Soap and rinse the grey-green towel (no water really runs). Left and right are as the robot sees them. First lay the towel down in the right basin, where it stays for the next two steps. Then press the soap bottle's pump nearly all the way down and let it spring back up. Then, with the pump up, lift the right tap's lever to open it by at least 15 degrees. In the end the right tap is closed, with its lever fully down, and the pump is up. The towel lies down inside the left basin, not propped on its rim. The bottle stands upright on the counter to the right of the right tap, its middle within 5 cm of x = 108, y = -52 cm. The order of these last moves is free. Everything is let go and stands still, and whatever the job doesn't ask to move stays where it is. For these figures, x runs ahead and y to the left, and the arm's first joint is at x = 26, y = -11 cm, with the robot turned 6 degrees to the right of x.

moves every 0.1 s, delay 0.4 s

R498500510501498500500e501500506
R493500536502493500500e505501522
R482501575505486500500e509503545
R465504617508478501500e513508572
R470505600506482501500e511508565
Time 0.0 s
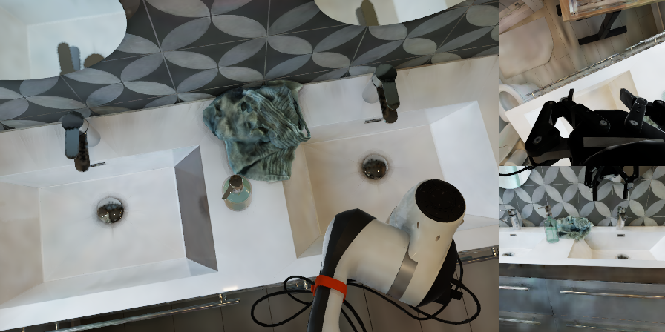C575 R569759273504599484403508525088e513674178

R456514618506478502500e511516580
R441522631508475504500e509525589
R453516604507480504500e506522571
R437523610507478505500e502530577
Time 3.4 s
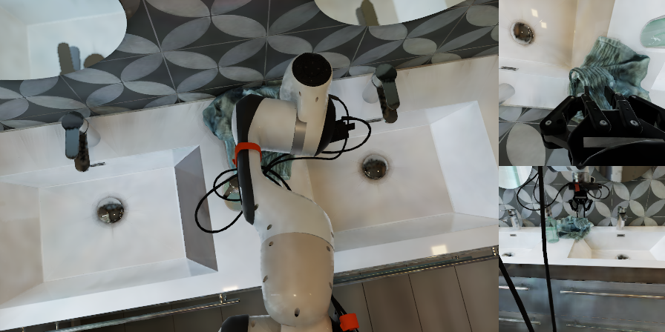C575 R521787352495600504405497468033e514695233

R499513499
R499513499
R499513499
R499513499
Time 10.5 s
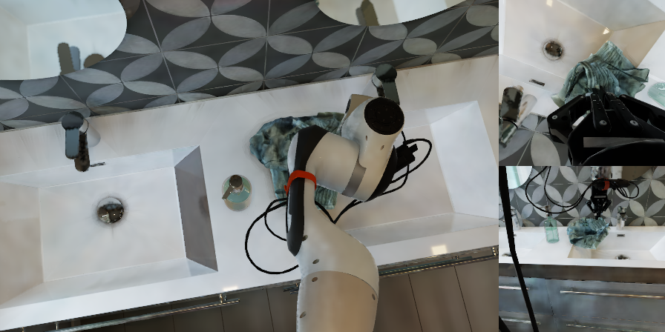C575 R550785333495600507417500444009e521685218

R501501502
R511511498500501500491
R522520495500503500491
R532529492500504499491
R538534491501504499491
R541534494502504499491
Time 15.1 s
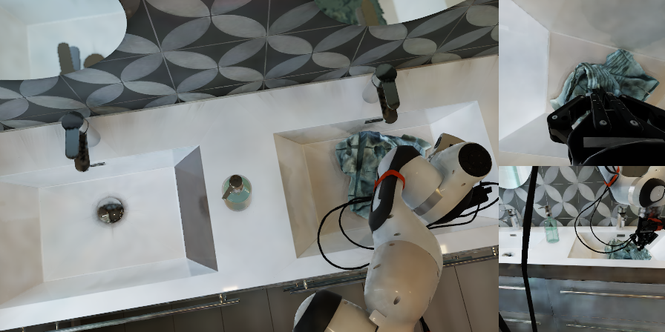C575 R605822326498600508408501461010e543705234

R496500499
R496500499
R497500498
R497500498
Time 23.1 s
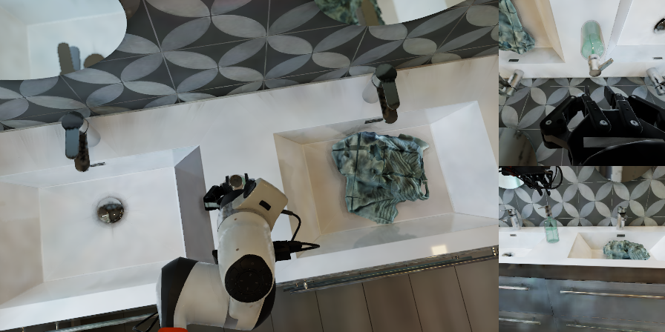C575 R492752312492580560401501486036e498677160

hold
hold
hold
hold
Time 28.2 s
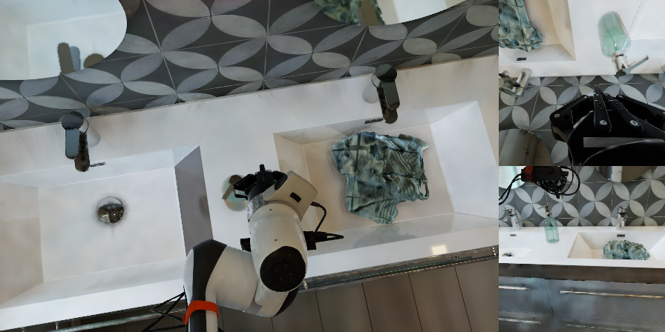C575 R507756319493577563401500488000e503675169

R531505525502498500500
R533506526502498499500
R535507527502498499500
R540508528503498499500
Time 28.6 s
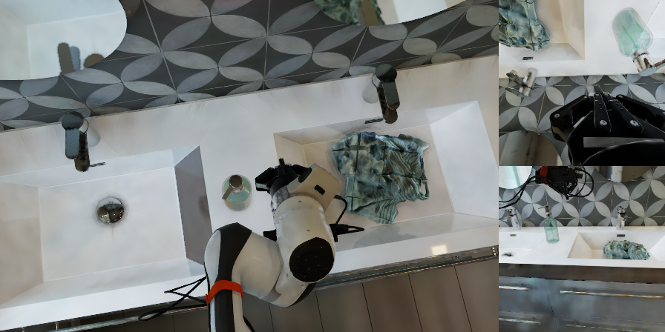C575 R517758323492577563401500488000e507674174

R532507524502498499500
R534508525502498499500
R535509526502498499500
R540511527502497499500
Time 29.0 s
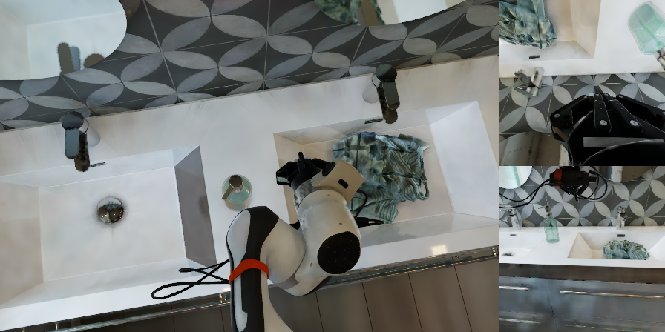C575 R527760327491576565401499488000e510674180

R532509524501497499500
R533511524501497499500
R534512525502497500500
R539513526502497500500
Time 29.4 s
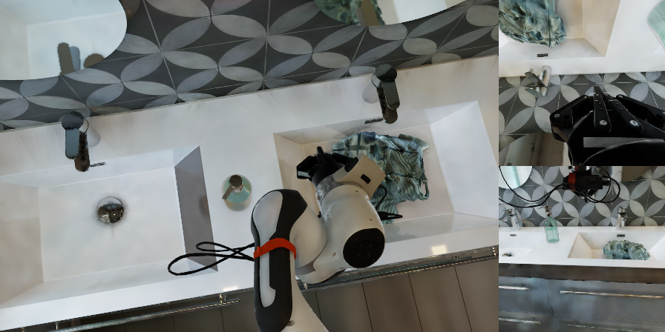C575 R538762331492574566401499488000e512674187

R532511523501497500500
R535512523501497499500
R537514523502497500500
R543516524502497500500
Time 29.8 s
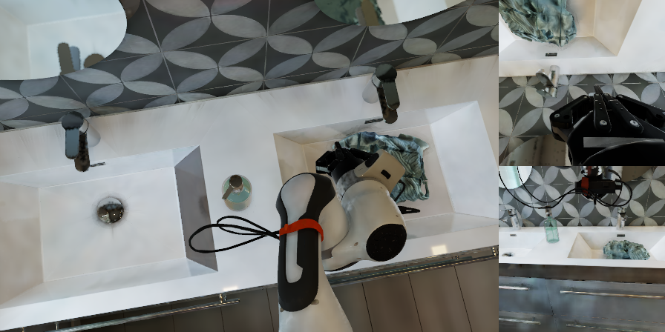C575 R548765335492573568401500488000e514675194

R536513521502497500500
R538514522502497500500
R539515523502497500500
R543517525503497500500
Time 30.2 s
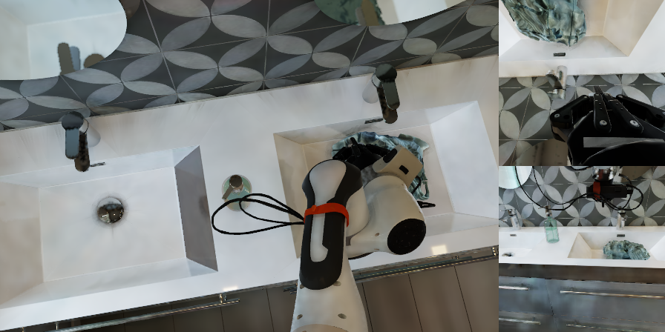C575 R557769338492573568401500488000e516677201

R536514521502497499500
R538516522502497499500
R539517523502497500500
R541517524503497500500
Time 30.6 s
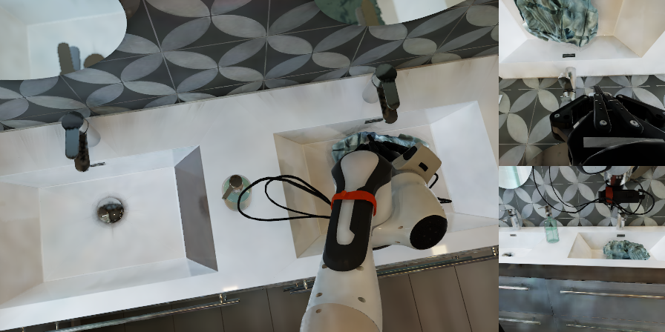C575 R567773342491572569401499488000e518680208

R536515521503497500500
R525511524502497500500
R512506529502497500500
R504502531
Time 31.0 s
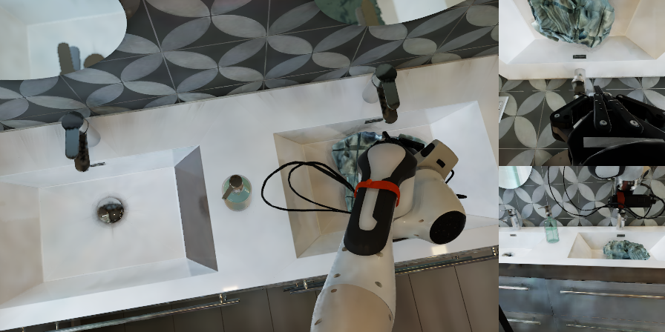C575 R577777345491571570401500488000e522683215

R500501530
R499502527
R499503522
R500503519
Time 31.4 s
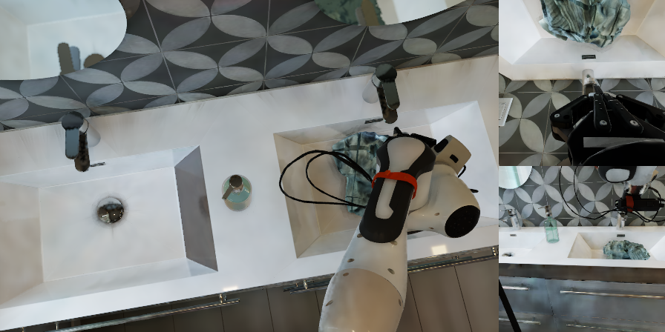C575 R584780349491570571401500487000e525687221

R500503518
R500503518
R499503519
R499504518
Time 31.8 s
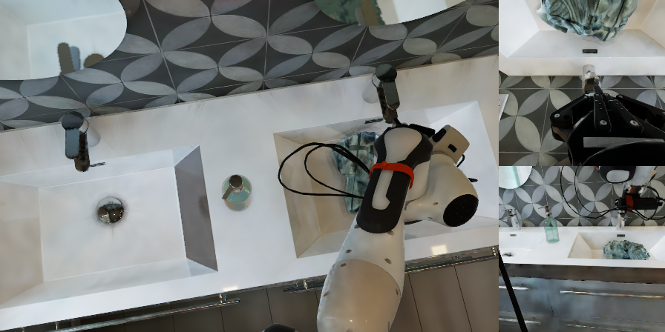C575 R583779354491570571401501486000e525689224

R500504515
R501505512
R501505510
R501505508
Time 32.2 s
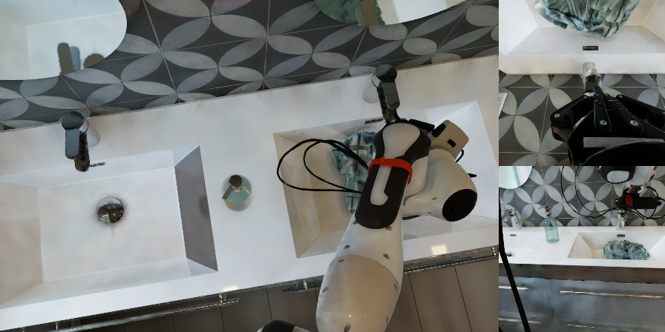C575 R583779357491569572401501486000e525690225

R501505508
R501504507
R501504506
R502503504
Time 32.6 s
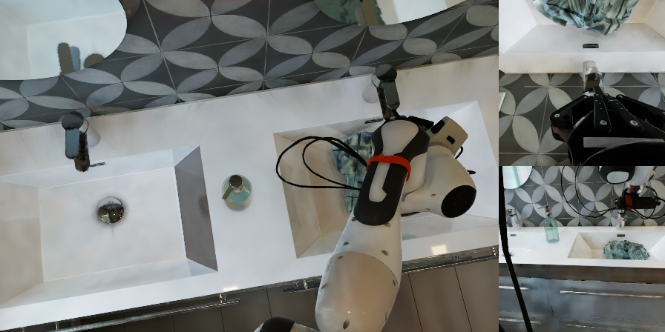C575 R583779359491569572401501486000e525691226

R502502502
hold
hold
hold
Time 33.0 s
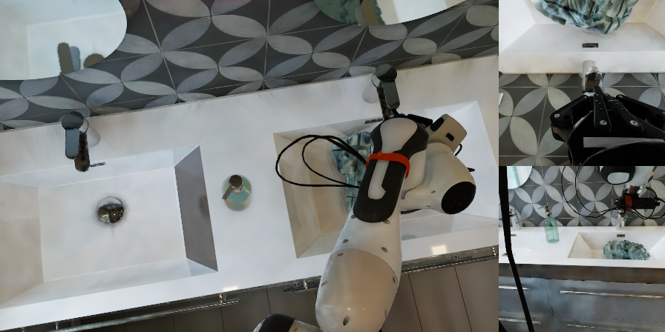C575 R582779360490569571401500485000e525692227

R499499499
R498499499
R499499499
hold
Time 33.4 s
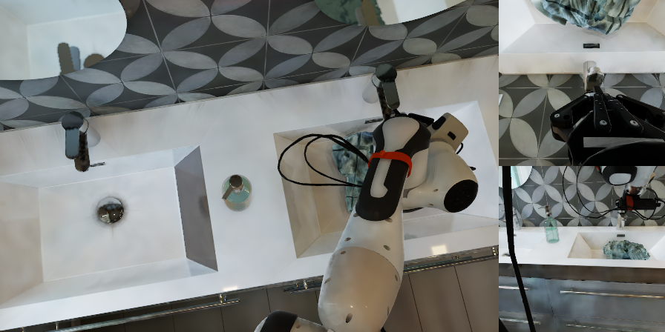C575 R583780361489569571401500485000e526693228

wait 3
R499491501
R498482503
R497474506
R495468509
R495463514
R494458518
R494464517
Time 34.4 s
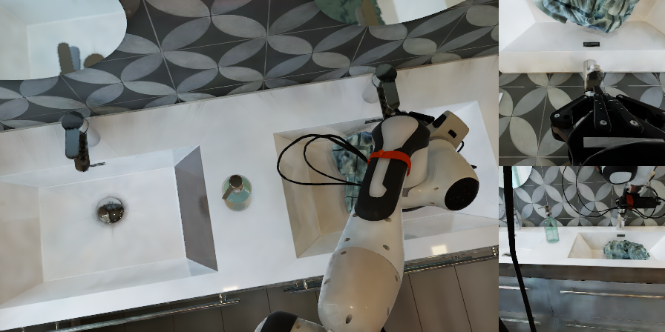C575 R583779361489570571401500485000e526693228

R495471514
R496480509
R497485505
R498488497
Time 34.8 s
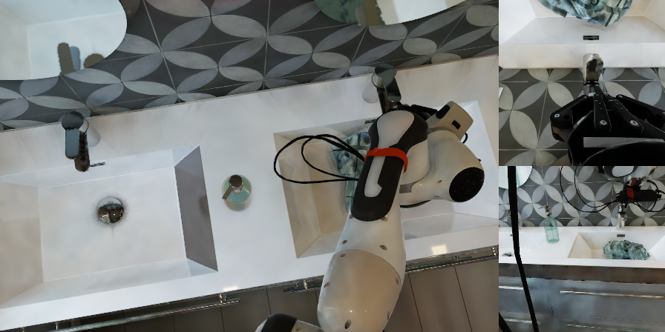C575 R583772363489571570401500485000e526692227

R500491488
R502487482
R502485477
R500479480
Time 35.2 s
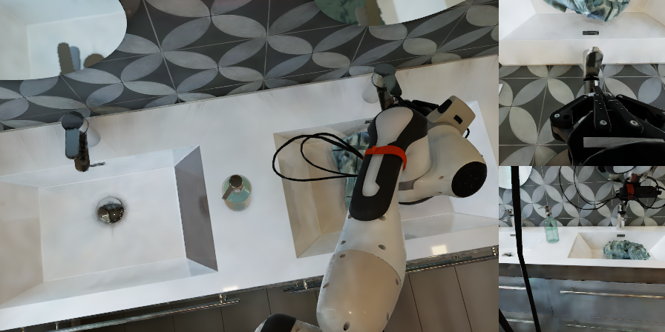C575 R583770364489571570401500485000e526692227

R497475485
R494476496
R493481505
R493489509
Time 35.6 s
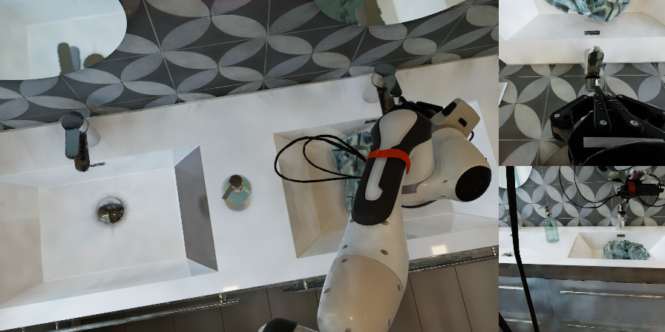C575 R584767362490570571401500486000e526690225

R495495512
R496499513
R498501513
R499503514
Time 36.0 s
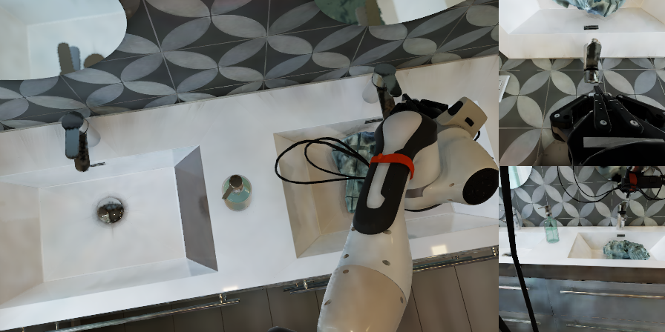C575 R584760361489569572401500485000e525688222

R500503515
R500503512
R500503510
R501503507
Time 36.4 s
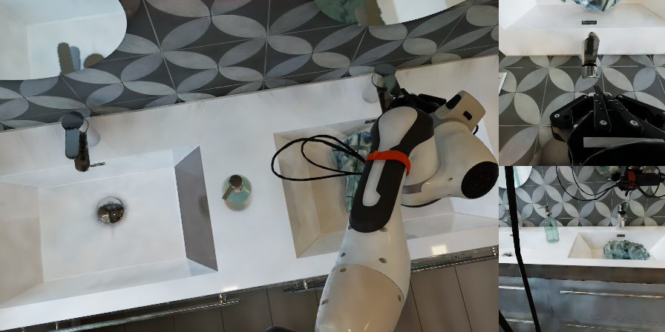C575 R582758364489569572401500485000e525689223

R501503506
R501503505
R500503505
R501502504
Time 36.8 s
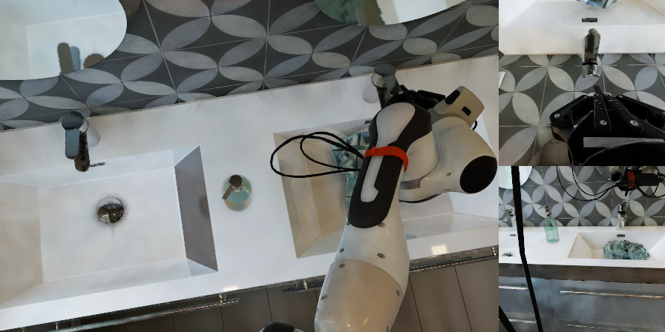C575 R582758366489569571401500485000e525690224

R501502503
R501501502
hold
hold
